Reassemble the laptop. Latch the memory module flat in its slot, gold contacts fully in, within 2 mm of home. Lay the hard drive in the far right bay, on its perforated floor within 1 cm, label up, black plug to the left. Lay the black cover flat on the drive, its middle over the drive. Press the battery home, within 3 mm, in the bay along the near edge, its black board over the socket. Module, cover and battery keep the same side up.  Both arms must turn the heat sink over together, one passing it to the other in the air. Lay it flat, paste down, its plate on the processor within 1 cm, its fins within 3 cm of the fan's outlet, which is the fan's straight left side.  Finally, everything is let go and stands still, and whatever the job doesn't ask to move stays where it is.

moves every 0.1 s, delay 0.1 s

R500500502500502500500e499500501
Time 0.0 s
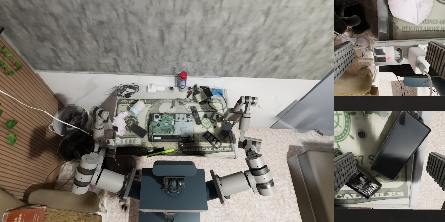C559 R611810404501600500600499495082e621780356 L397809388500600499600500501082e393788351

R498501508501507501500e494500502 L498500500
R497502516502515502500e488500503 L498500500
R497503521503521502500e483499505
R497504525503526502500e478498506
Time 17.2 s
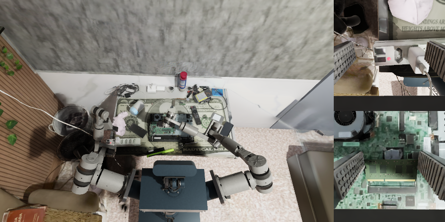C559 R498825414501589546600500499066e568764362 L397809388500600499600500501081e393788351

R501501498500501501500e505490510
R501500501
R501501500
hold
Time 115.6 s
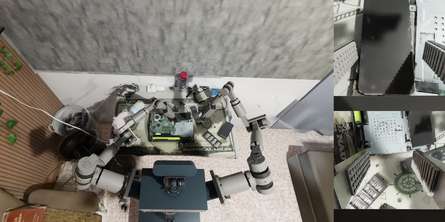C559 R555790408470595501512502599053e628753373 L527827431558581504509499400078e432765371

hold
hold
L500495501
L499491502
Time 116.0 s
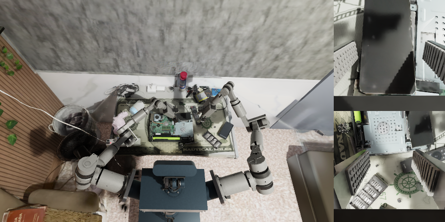C559 R555790408470595501512502599053e628753373 L526827431558581505509499400078e432764371

L499491502
L500491501
L501490500e492493507
L500488500e491491508
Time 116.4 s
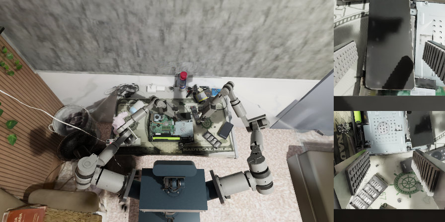C559 R555790408470595501512502599053e628753373 L527823431559581504510498400078e431763372

L497489501
L500489500
L501494500
hold
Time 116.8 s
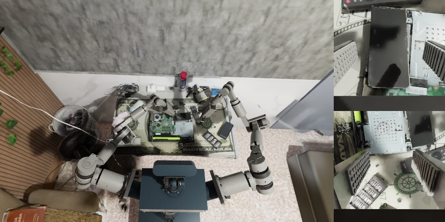C559 R555790408470595501512502599053e628753373 L527819431558581505510499400078e429761374

hold
hold
L497496499e495501500
L488487495e485503501
L478478491e473506502
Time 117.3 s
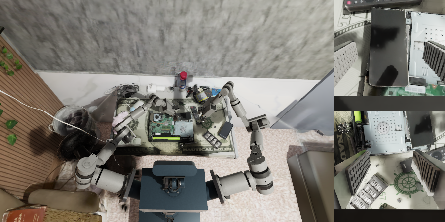C559 R555790408470595501512502599053e628753373 L525817430558581504509499400078e427761375

L470474488e466507501
L466474487e464507500
L468479488e469506499
L479487492e480504499
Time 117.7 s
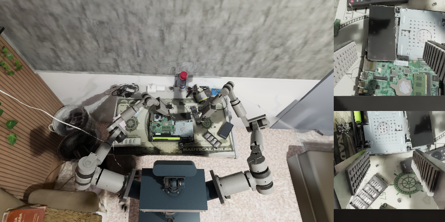C559 R555790408470595501512502599053e628753373 L513806425558581505509499400078e415763375

L491496497e492501499
hold
hold
hold
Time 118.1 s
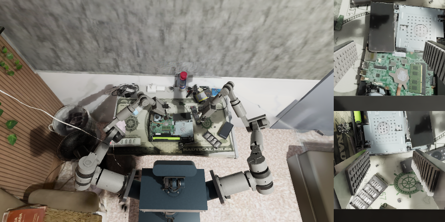C559 R555790408470595501512502599053e628753373 L508804425558581505510499400078e410764375

hold
hold
hold
hold
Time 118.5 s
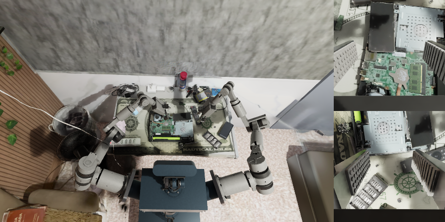C559 R555790408470595501512502599053e628753373 L508804425558581505510499400078e410764375

hold
hold
hold
hold
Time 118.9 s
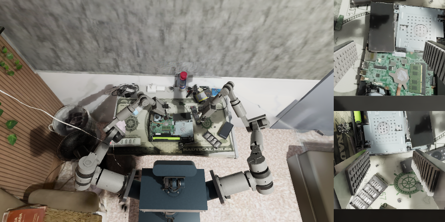C559 R555790408470595501512502599053e628753373 L508804425558581505510499400078e410764375

hold
hold
hold
hold
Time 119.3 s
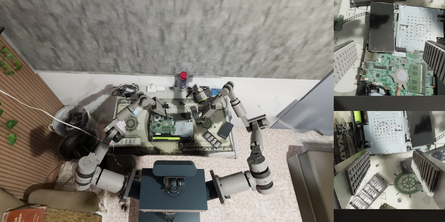C559 R555790408470595501512502599053e628753373 L508804425558581505510499400078e410764375

done
